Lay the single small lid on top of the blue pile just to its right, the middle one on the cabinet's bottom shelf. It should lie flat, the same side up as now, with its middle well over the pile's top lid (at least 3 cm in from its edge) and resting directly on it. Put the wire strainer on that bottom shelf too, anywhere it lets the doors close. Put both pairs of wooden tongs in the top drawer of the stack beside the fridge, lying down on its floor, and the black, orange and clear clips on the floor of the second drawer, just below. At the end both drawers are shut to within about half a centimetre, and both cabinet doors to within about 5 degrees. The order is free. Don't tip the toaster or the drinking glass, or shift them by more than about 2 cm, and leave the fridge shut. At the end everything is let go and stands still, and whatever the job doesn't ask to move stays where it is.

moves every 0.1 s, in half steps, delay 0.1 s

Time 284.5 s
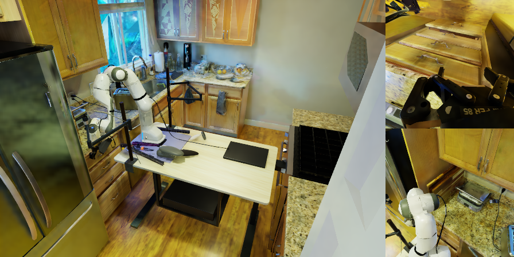C530 R307780620478591535475529408083e355628662

hold
hold
hold
hold
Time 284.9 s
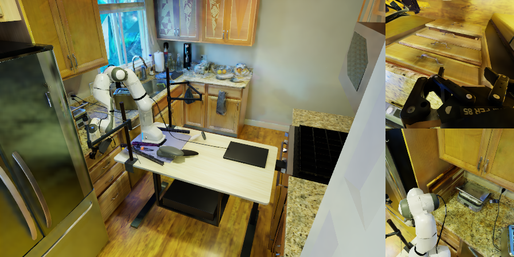C530 R307780620478591535475529408083e355628662

hold
hold
hold
hold
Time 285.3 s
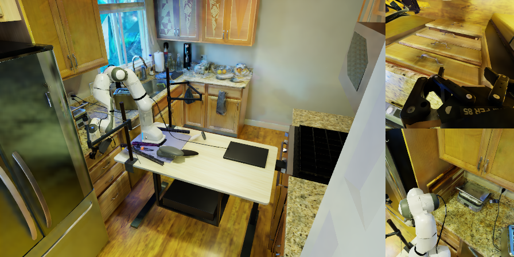C530 R307780620478591535475529408083e355628662

hold
hold
hold
hold
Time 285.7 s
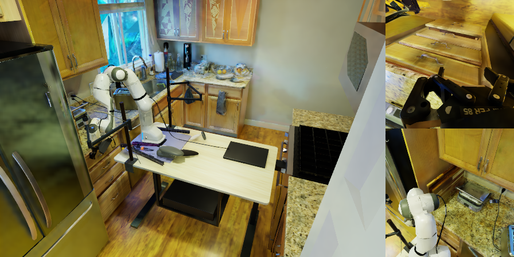C530 R307780620478591535475529408083e355628662

done
